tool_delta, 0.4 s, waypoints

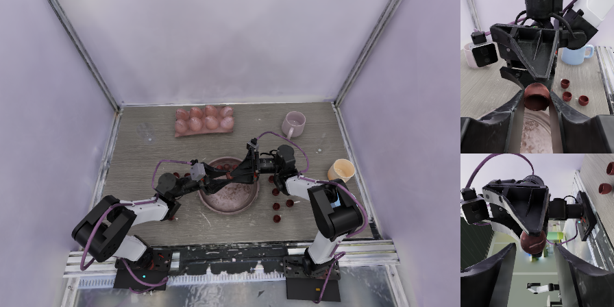R 16 786 370, -100 0 -3, 0 100 0, 48. L -7 780 364, 95 -18 26, 27 0 -96, 29. Camera 1002, 0 86 50, 100 0 0

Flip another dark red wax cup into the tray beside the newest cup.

R503499503500502499501 L500500500500500500494
